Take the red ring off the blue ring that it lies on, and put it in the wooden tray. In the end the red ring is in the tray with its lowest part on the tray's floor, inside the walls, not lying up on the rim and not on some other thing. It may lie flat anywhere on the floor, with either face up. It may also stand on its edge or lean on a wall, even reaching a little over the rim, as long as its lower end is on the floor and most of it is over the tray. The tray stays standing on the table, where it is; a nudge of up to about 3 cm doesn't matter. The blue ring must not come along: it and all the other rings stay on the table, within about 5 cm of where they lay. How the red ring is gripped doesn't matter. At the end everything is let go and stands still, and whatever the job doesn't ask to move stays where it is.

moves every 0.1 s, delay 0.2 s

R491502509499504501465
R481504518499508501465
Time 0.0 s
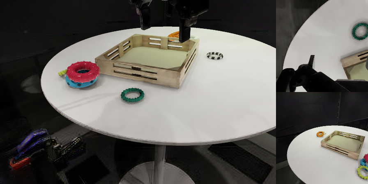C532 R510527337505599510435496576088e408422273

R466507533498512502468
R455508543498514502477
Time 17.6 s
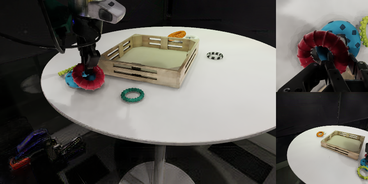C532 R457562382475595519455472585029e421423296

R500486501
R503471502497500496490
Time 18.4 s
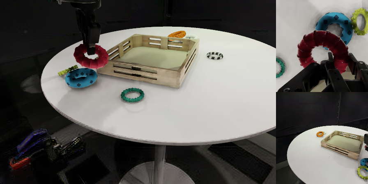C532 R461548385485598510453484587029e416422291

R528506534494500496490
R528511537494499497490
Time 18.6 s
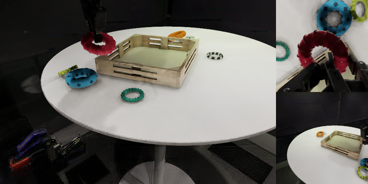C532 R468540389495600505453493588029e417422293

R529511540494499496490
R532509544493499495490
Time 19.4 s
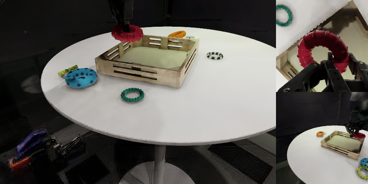C532 R488540404508599492454511588029e432428309

R523529538494498495490
R526535540493499494490
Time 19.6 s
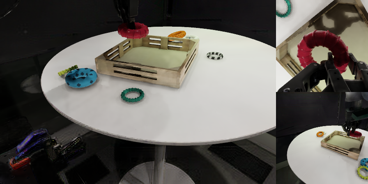C532 R491540407511599490454514588029e435430313

R518532534494499496490
R511541529496498498490
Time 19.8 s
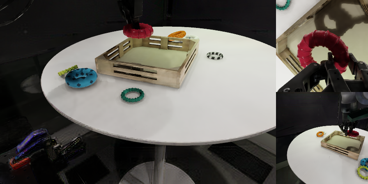C532 R496542412515598487455519587029e438433318

R505546523498498500490
R503548519
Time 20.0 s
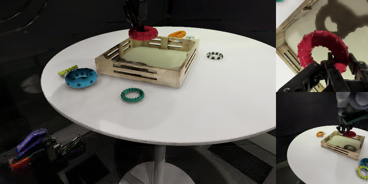C532 R499546415518597484456522587029e441437323

R501544518
R499540517
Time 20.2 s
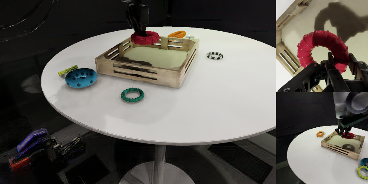C532 R501551416518597482456524587029e443440326

R497535516501497500490
R496531515501497500490
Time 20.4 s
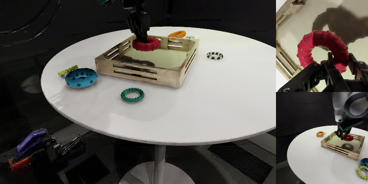C532 R501556416518597482457524587029e445442328

R496528515501497500490
R496525514501497500490
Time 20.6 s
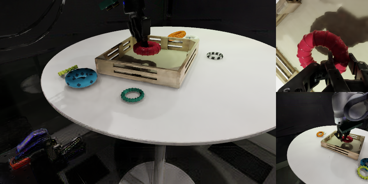C532 R502560417518597481457525587029e446444329

R496523514501497500490
R495523513501497500490
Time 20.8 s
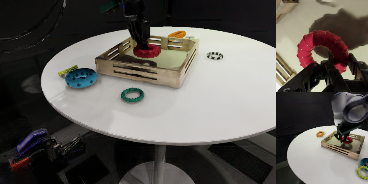C532 R502562417518597481457525587029e446445330

R495523513501497501490
R495523513501497501490
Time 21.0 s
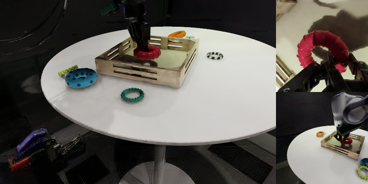C532 R502564417518597481457525587029e447445331

R495520513501497500490
R495518513502497500490
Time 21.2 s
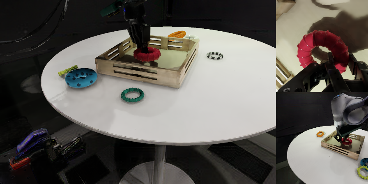C532 R502565417518597481457525587029e447446331

R495515513502497500490
R495514512501497500490
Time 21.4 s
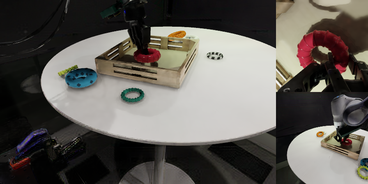C532 R502566417518597481457525587029e447446332

R495513511501497500490
R495513511501497500490
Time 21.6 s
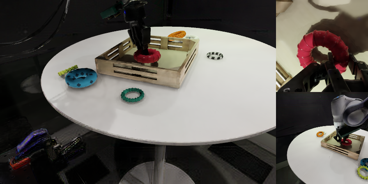C532 R502566418518597482457524587029e447447332

R495512510501497500490
R497509507
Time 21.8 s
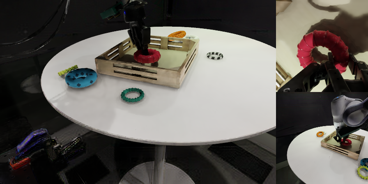C532 R502567418518597482457524587029e447447332

R499505504
hold
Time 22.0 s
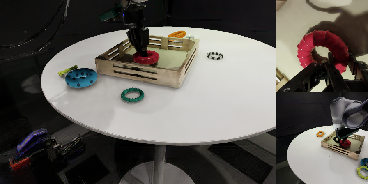C532 R501569420519597483455524586029e447448334

R501498500
hold
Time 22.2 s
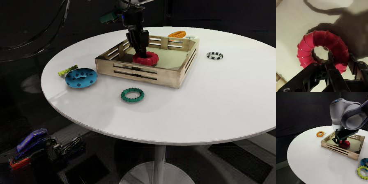C532 R500570421519597483455524586029e447449334

hold
hold
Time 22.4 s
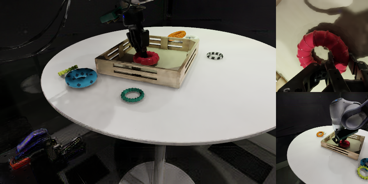C532 R501570421519597483455524586029e447449334

hold
hold
hold
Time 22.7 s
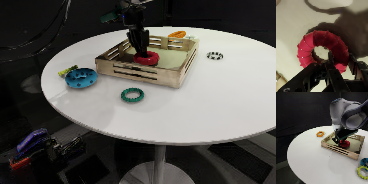C532 R501570421519597483455524586029e447449334

hold
hold
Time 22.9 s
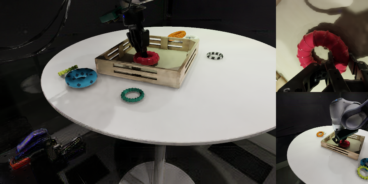C532 R501570421519597483454524586029e447449334

hold
hold
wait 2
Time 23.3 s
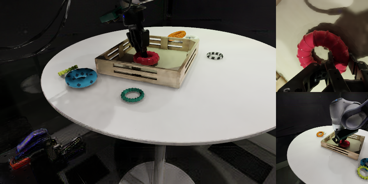C532 R501570421519597483454524586029e447449334

hold
hold
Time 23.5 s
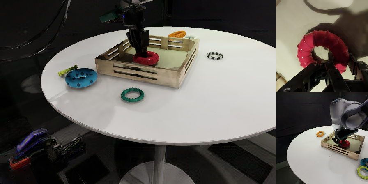C532 R501570421519597483454524586029e447449334

R500499499500500501523
R500499499500500501523
R500499499500500500523
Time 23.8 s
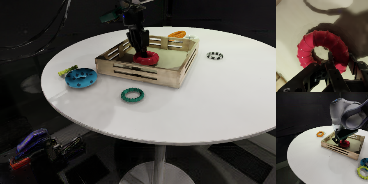C532 R501570421518597483454524586029e447449334

R499499499500500500516
R498499500500500500508
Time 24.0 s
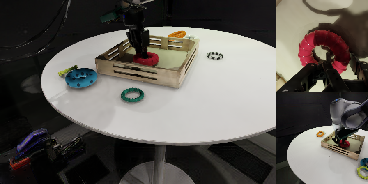C532 R501570421518597483454523586040e447449334

hold
hold
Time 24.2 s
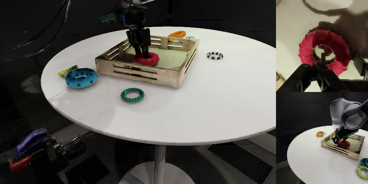C532 R501570421518597483454523586052e447449334

hold
hold
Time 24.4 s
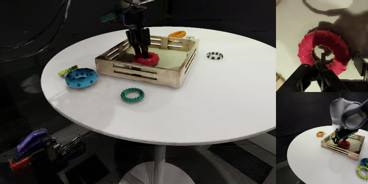C532 R501570421518597483454523586052e447449334

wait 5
R500493498
R500487498
R500473498
R499461498
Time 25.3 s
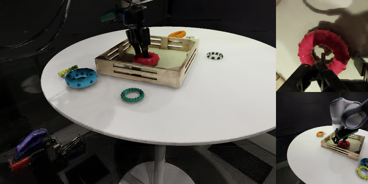C532 R501569421518597483454523586052e447448334

R499450499
R499442499
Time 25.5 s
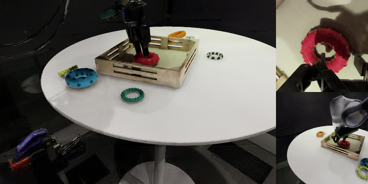C532 R501566421518597483455523586052e446447333

R499446500
R500454501
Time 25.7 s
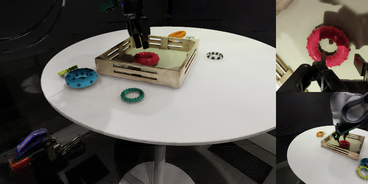C532 R501558420519597483455524586052e445444331

R500472502
R501488503
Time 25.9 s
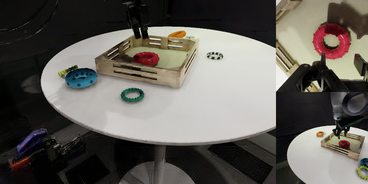C532 R500550420519597483455524586052e443441328

R502498503
R502502504
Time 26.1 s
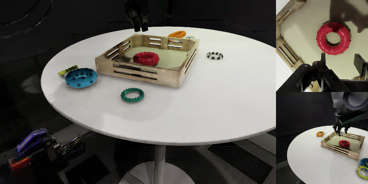C532 R500545420519597483455524586052e441439326

R502502504
R502502504
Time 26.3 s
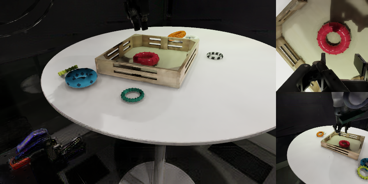C532 R500544419519597483455524586052e441439326

R502502505
R503502505
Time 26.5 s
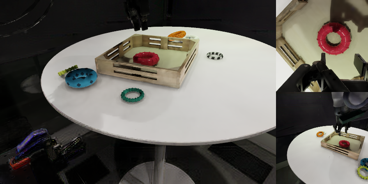C532 R500544419519597483455524586052e441439326

R503502505
R502503503
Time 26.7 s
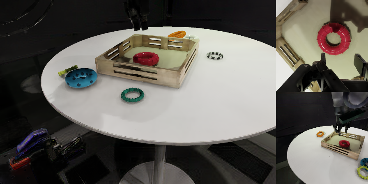C532 R500544419518597483454524586052e441439326

R501502502
hold
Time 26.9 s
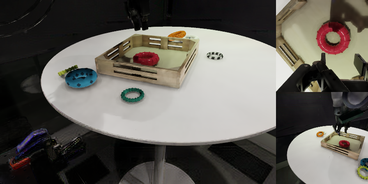C532 R500544420518597483454523586052e442440327

hold
hold
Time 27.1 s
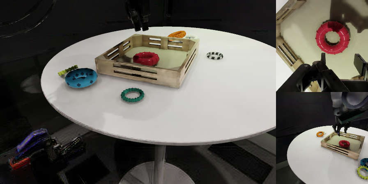C532 R501545421518597483454523586052e442440327

hold
hold
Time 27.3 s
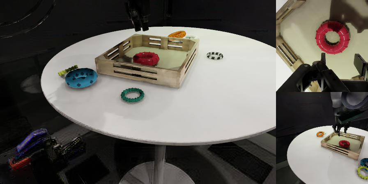C532 R501545421518597483454523586052e442441328

hold
hold
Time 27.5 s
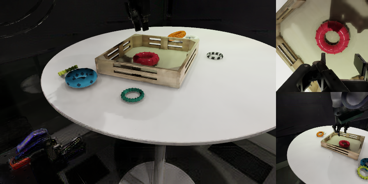C532 R501545421518597483454523586052e442441328

hold
hold
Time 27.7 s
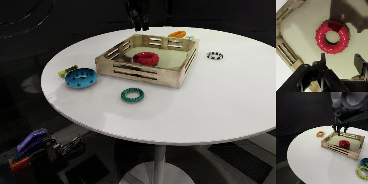C532 R501545421518597483454523586052e442441328

hold
hold
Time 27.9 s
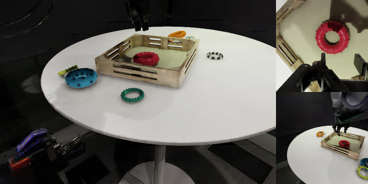C532 R501545421518597483454523586052e442441328

hold
hold
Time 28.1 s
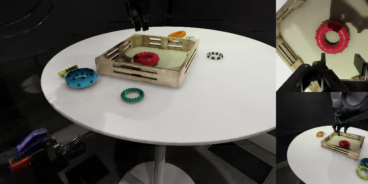C532 R501545421518597483454523586052e442441328

hold
hold
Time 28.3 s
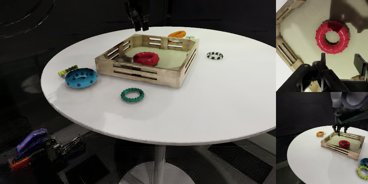C532 R501545421518597483454523586052e442441328

done
